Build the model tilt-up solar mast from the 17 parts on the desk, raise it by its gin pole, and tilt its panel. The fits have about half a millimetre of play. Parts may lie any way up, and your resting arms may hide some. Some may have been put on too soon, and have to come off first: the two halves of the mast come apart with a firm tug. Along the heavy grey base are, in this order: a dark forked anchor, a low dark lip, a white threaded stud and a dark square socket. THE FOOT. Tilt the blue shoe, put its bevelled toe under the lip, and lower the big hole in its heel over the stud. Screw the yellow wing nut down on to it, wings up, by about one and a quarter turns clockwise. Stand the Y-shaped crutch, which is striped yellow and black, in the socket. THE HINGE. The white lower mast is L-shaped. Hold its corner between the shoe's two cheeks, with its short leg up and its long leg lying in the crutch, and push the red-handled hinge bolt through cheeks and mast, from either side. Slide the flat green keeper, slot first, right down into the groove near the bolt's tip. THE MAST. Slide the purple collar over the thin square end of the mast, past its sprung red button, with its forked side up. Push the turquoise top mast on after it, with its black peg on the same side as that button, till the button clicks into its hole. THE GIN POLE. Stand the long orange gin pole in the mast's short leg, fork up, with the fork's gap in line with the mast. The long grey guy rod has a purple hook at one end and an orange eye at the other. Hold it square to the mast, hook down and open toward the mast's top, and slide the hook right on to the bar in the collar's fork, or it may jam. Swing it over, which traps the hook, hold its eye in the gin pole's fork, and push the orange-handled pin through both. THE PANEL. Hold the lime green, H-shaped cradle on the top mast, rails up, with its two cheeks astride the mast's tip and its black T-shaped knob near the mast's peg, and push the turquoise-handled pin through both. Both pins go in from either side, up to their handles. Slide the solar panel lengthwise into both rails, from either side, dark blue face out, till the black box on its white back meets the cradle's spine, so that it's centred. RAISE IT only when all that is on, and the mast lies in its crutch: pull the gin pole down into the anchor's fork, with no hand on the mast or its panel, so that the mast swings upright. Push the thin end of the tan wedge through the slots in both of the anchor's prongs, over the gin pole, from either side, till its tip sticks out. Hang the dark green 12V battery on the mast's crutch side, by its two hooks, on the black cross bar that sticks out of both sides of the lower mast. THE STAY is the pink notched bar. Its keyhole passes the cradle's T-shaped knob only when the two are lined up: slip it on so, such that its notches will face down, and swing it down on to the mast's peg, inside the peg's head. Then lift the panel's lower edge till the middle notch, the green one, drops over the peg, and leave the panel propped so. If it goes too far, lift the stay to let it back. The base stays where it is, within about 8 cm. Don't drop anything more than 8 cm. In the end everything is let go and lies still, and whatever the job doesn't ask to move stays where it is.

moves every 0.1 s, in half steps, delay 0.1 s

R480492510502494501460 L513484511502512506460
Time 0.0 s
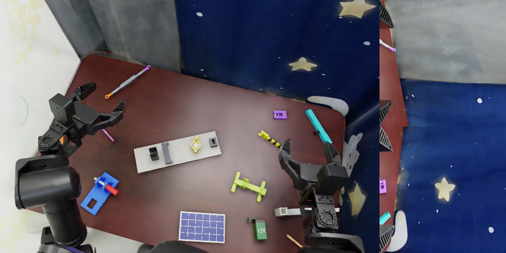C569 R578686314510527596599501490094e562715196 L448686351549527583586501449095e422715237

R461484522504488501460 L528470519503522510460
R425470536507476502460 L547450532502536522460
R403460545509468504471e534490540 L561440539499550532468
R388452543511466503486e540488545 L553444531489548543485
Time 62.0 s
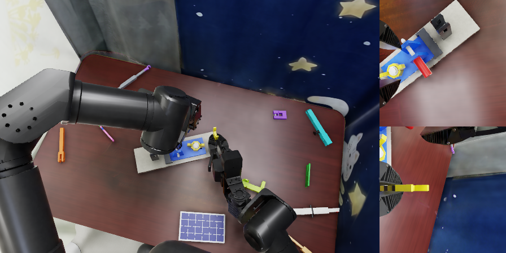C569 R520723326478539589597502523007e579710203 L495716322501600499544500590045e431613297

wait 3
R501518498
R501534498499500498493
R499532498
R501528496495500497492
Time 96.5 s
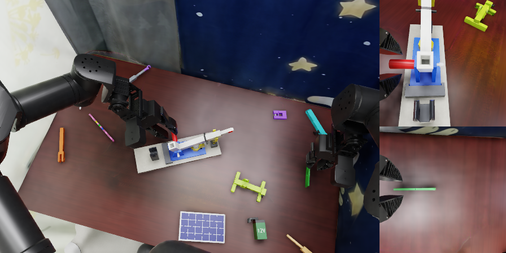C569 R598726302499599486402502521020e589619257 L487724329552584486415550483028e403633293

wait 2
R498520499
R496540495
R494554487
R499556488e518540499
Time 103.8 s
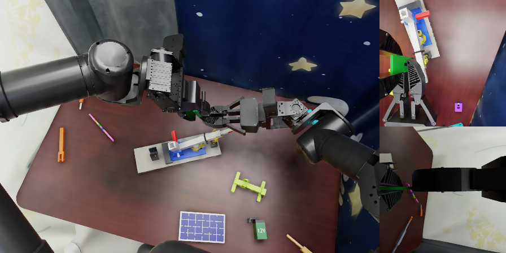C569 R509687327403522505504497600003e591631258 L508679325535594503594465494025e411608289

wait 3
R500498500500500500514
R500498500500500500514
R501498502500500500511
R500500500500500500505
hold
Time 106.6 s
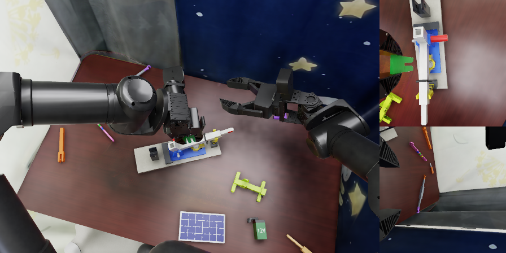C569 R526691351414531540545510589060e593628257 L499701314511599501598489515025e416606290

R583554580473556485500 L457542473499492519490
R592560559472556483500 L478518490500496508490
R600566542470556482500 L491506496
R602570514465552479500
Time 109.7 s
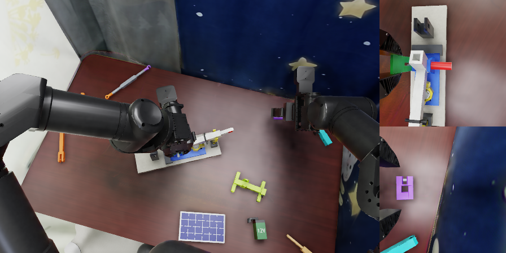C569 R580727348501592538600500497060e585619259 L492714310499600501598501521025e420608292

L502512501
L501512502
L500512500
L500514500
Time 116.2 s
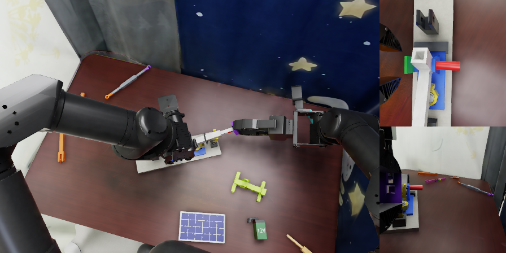C569 R534710328407533516534594508043e595639257 L493720307500600500598500521038e424608293

R496500499
R493502498
R496500499
R500500500
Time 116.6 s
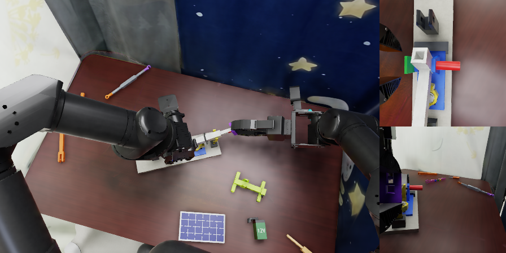C569 R533710328407533516534594508043e595639257 L493720307500600500598500521038e424608293

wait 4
R491502496
R479508493
R472510491498502501490
R470510490
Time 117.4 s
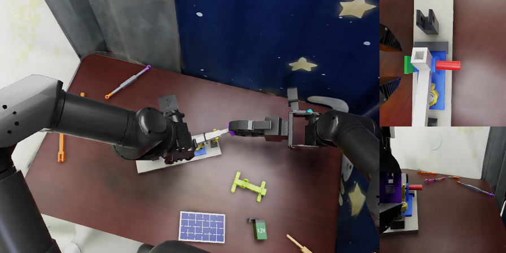C569 R531711328407533517535594507043e595639256 L493720307500600500598500521038e424608293

R470510490
R470510490501500502490
R482506495
R494502495
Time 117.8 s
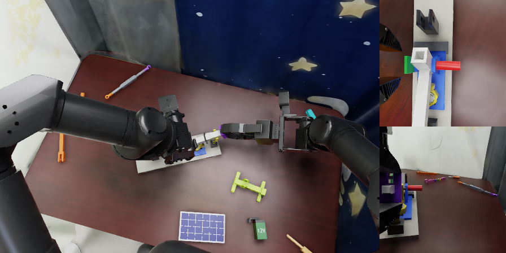C569 R525713327407533517534594507043e595640256 L493720307500600500598500521038e424608293

hold
hold
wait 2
R499500498500500500514
R498500501500500500514
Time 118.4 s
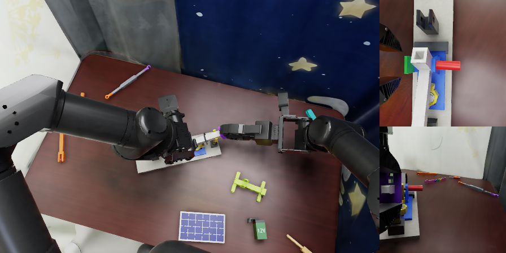C569 R525713326407532517534594507044e596640256 L493720307500600500598500521038e424608293

R498500501500500500512
R500502500500500500506
hold
hold
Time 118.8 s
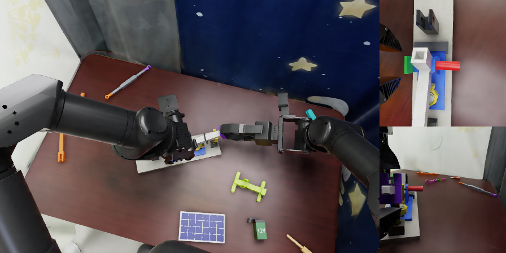C569 R525713326407532517534594507056e596640256 L493720307500600500598500521038e424608293

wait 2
R520494496
R542486494501500498500
R582490501505496474476
R606498505509492452476
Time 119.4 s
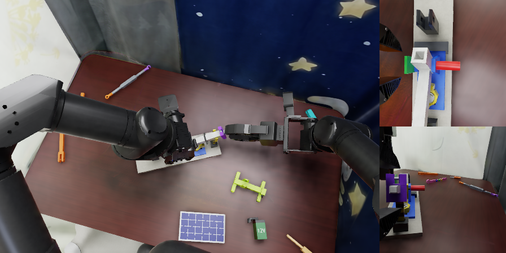C569 R531712325408536516537592508054e597637255 L493720307500600500598500521038e424608293

R625494516513492444482
R636500517511492445493
R639504520512492447500
R637508521512492449500
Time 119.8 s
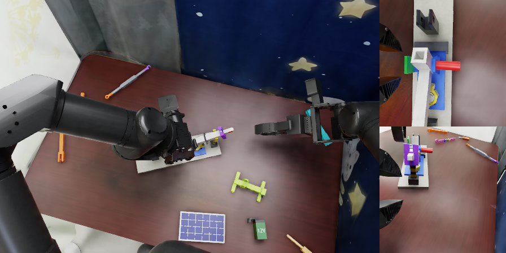C569 R557713328428567514569570518033e597627253 L493720307500600500598500521038e424608293

R635512521512492449500
R634516524512492449500
R633522526514492446500
R633528526515492444500
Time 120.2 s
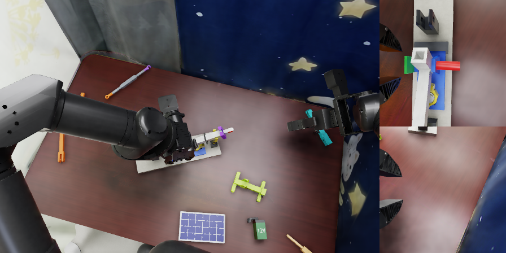C569 R585716332457589518589537528033e596622253 L493720307500600500598500521038e424608293

R615534523514492446500
R600540521514492446500
R562534513509492460500
R533528505505494476500
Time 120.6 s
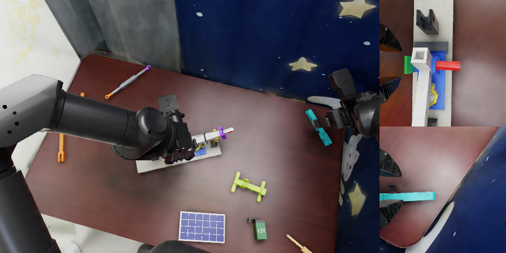C569 R608723338494596527593496535033e595621253 L493720307500600500598500521038e424608293

R513516502503498489500
R503508495
hold
hold
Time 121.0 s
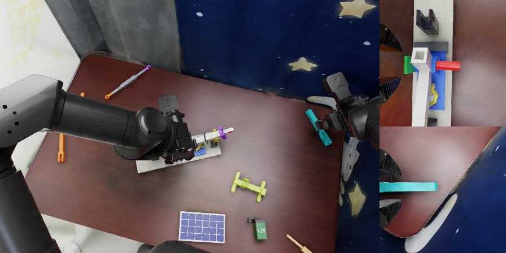C569 R611726339501596529592488537033e595622253 L493720307500600500598500521038e424608293

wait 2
R501520504
R501538510
R497554511
R498556513
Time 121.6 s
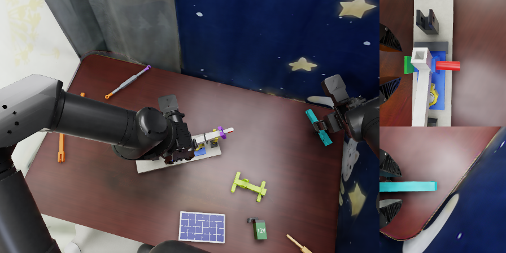C569 R612731340501596529592488536033e594625255 L493720307500600500598500521038e424608293

R497542511
R498526509
R498510507500500500466
R497504503500500500466
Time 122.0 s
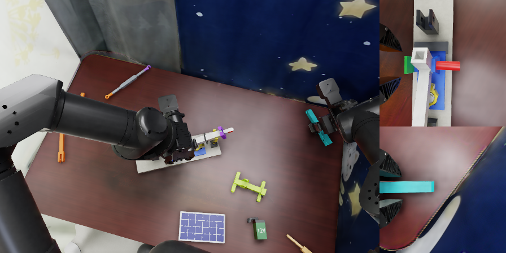C569 R612738341501596529592488536028e592632258 L493720307500600500598500521038e424608293

R497500503500500500477
R496500501500498500484
R498500501500498500484
R498500501500500500484
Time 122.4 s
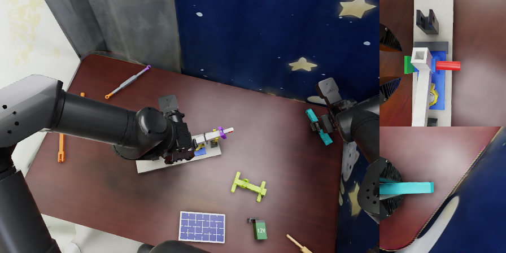C569 R611738342501596529592488537016e592632258 L493720307500600500598500521038e424608293

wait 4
R494480502501496496490 L498496501494488500500
R488460503502490493490 L498492501488478501500
R470430511511472480490 L498488509482466501500
R456414513517458466490 L498486507476458503500
